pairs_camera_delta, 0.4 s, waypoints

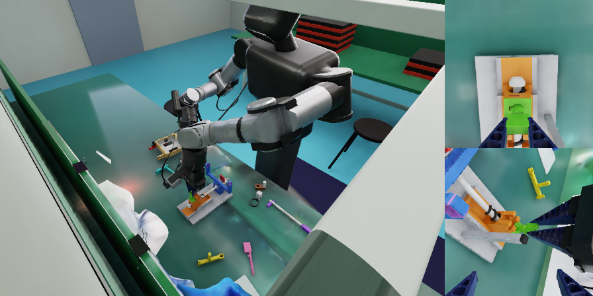R -128 52 1013, 21 94 -27, -10 -25 -96, 69. L -123 181 947, -16 83 54, -68 -49 55, 19. Camera 871, 0 -76 -65

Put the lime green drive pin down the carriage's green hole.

R: position x=+0 y=+0 z=+0 rotation rx=+0.1 ry=-0.1 rz=+0.0 grip=+1 | L: position x=+0 y=+3 z=+2 rotation rx=-0.4 ry=+0.5 rz=+0.1 grip=-19
